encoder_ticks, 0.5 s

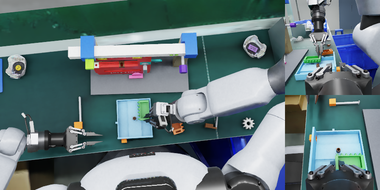R joints -145 -50 66 127 68 -18 5, 237 -25 36, 3 50 -87, 100 -6 0, 8. L joints 94 -29 -23 -102 -34 -29 66, 181 141 92, -7 -96 -26, -100 7 0, 20. Camera 120 -3 1273, 17 -2 -99, -11 -99 0
397,1476,2797,3491,2817,1842,2104,8,3121,1716,1787,888,1666,1720,2799,20

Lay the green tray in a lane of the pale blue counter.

383,1474,2791,3477,2804,1853,2105,0,3121,1716,1787,888,1666,1720,2799,19
